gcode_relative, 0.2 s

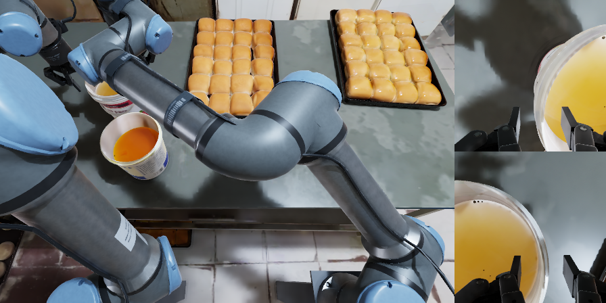R 684 313 178, 20 17 -96, 41 -91 -7, 44. L 611 473 182, 3 -6 -100, 41 -91 7, 43. Camera 63 -1 753, 47 2 -88, 1 -100 -2

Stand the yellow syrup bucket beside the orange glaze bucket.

T1 G91 G1 X-0.2 Y0.1 Z-9.4 A0.0 B0.0 C0.0 S44.1
T2 G91 G1 X0.4 Y0.3 Z-10.0 A0.0 B0.0 C0.0 S43.9
